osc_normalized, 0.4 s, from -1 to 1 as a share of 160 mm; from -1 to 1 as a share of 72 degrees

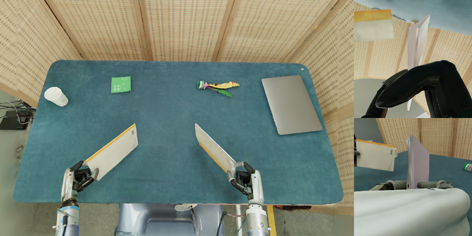R 304 -198 167, 61 79 -8, 78 -61 -14, 14, tips -8 98 108, -29 116 142, -33 74 91, -46 79 77, -59 77 63. L 296 269 164, 66 -75 -5, 70 65 -31, 10, tips 3 109 97, 25 120 128, 34 86 85, 42 90 61, 55 91 48. Camera 222 -6 854, 36 0 -93, 3 -100 1

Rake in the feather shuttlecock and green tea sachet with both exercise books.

[0.456, 0.056, 0.114, -0.431, -0.073, 0.150, 1.00, 0.000, 0.000, 0.000, 0.000, 0.000, 0.000, 0.000, 0.000, 0.000, 0.000, 0.000, 0.000, 0.000, 0.000, 0.000, 0.471, -0.013, 0.154, 0.383, -0.025, -0.101, 1.00, 0.000, 0.000, 0.000, 0.000, 0.000, 0.000, 0.000, 0.000, 0.000, 0.000, 0.000, 0.000, 0.000, 0.000, 0.000]
